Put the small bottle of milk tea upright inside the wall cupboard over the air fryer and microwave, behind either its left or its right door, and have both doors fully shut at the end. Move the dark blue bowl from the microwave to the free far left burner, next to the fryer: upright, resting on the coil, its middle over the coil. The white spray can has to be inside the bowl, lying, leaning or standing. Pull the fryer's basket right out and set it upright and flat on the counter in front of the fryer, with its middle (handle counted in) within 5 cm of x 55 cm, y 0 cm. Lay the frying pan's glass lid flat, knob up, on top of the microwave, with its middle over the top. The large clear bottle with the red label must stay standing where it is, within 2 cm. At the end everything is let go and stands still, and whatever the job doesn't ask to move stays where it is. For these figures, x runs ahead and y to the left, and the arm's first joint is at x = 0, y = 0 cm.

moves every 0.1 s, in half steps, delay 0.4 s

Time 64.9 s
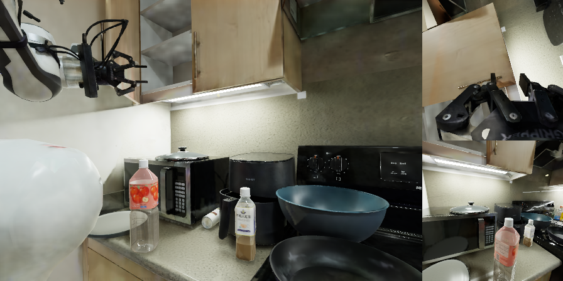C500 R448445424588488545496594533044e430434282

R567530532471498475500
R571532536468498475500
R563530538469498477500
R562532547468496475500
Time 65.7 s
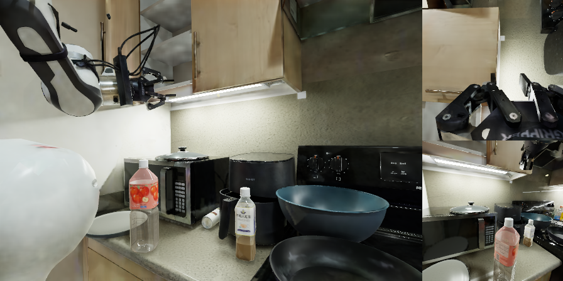C500 R471456428588486545513599506044e431433284

R555530560471496475500
R557536559469496474500
R558538561466496474500
R550534557471496475500
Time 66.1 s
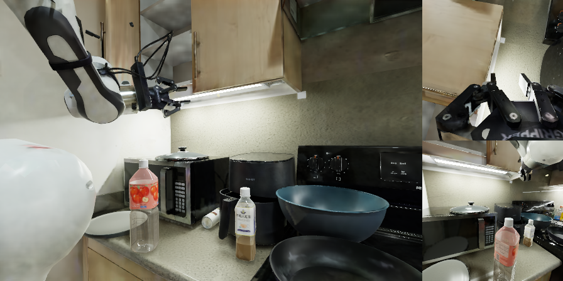C500 R482461432587483545524597490044e432433289

R553542552469496477500
R555546548466494476500
R547542544469494479500
R547550536466494479507
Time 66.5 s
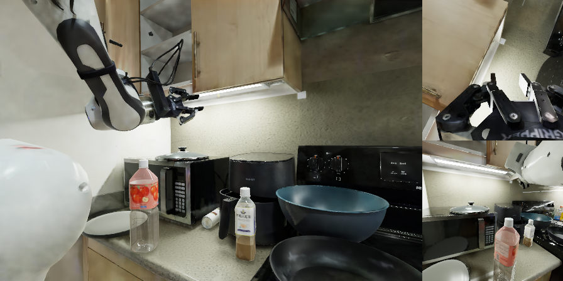C500 R493467436586479546535590476044e434432296

R545558527465494478507
R535554522469492479506
R535562512466492479504
R532568504463492482505
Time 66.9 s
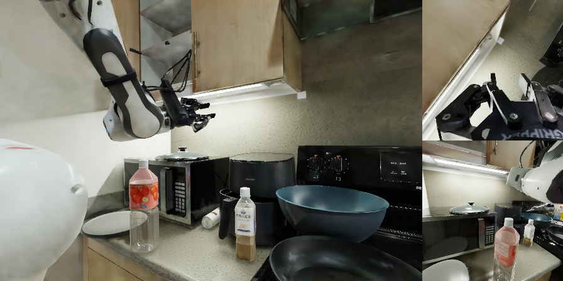C500 R503473439585478548543581462044e437432302

R525562502466492482500
R523566493464492483506
R518572487464490483506
R515570484466490485505
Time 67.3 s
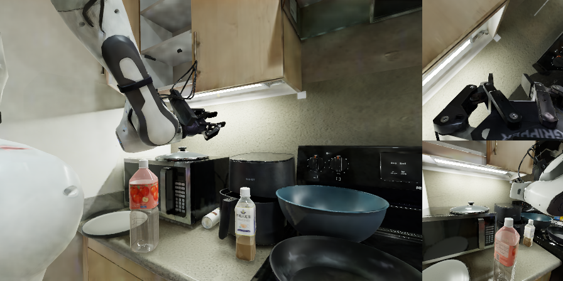C500 R511482439583478551550570449053e439432305

R513574478464490486506
R512576474463490488506
R510574472463490488506
R509576468464490489507
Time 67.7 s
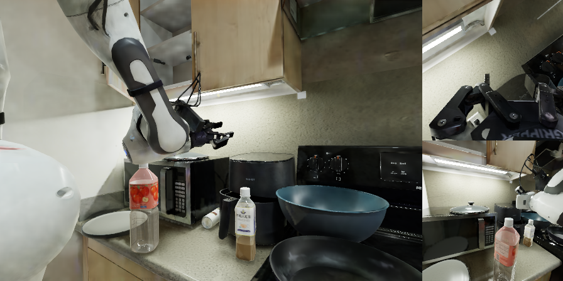C500 R516492435581480555555556438061e441432306

R505576464464490489507
R504576462464488489506
R500576457464488489507
R499576456464488489506
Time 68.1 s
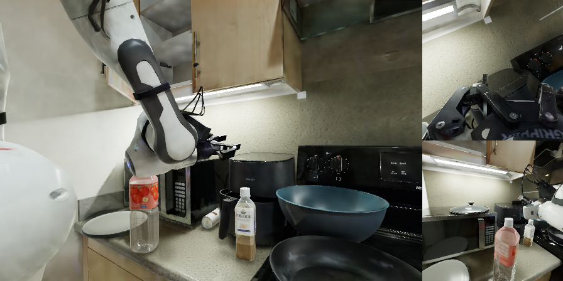C500 R520503428580486558559541430068e442432306

R496574456465488491506
R494554468473488494500
R490546474478488496507
R489538478480488496507
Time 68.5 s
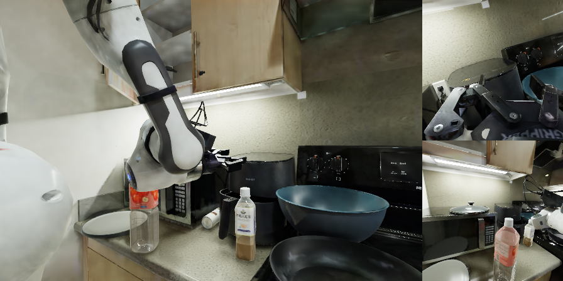C500 R523515421578492562561525425078e443432306

R486534481480490496506
R487530482482490497500
R487522488485490498500
R488516492489490499500
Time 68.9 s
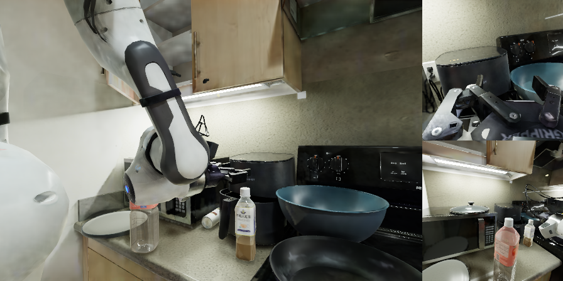C500 R524524414577498564563512424085e443432305

R489514494490490498500
R489514494492490499500
R489514494492490499500
R490514495492492499500
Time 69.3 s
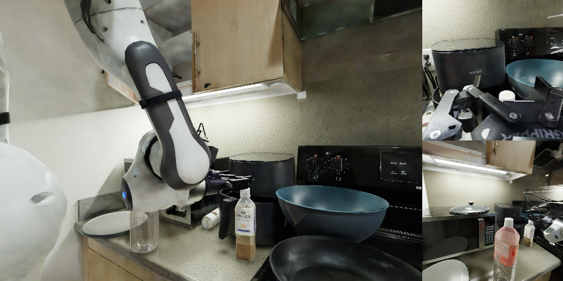C500 R524529410577502564564505424088e443432305

R489508499492492499500
R490504504494492500500
R490500506496492501500
R491498508496492501500
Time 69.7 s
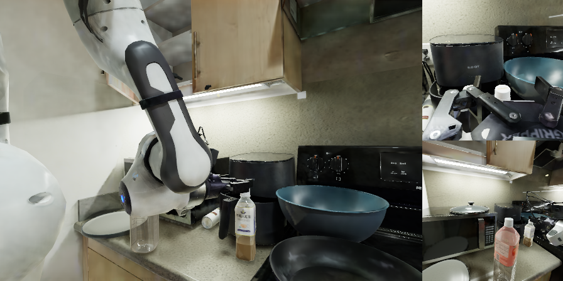C500 R524532408576503565565502424088e444432305

R489498509497492500500
R489498509498492501500
R492498507498494501500
R495498504
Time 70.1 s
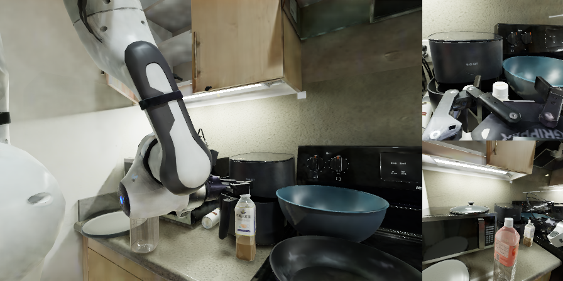C500 R524533407576504565565501424088e444432305

hold
hold
hold
hold
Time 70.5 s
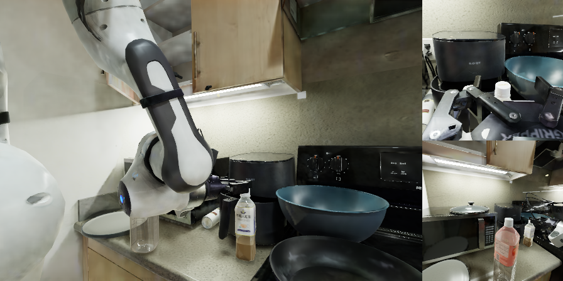C500 R523532408574505567567499426088e443432304

hold
R504532505
R508562509
R509566511
R515584514
R516596518
